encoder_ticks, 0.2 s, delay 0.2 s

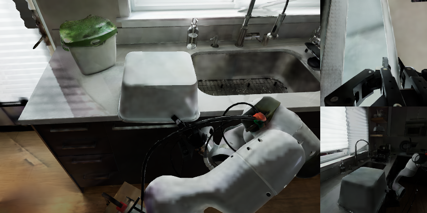R joints -30 61 23 -118 69 65 -133, 403 211 38, -10 74 66, -75 -50 44, 15. Camera -118 -4 705, 60 33 -73, 48 -88 0
1701,2738,2307,705,2836,2789,540,15

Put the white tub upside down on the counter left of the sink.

1706,2735,2300,692,2821,2792,531,0
